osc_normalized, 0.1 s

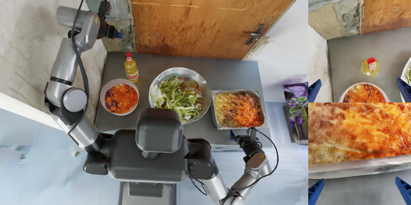R 181 -582 72, 74 0 -67, 0 -100 0, 101. L 538 219 510, 57 -10 -82, -16 -99 1, 101. Camera -41 -11 1164, 34 0 -94, 5 -100 1

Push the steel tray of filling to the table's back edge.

[0.036, 0.001, -0.003, 0.001, -0.005, 0.001, -1.00, 0.000, 0.000, 0.000, 0.000, 0.000, 0.000, -1.00]
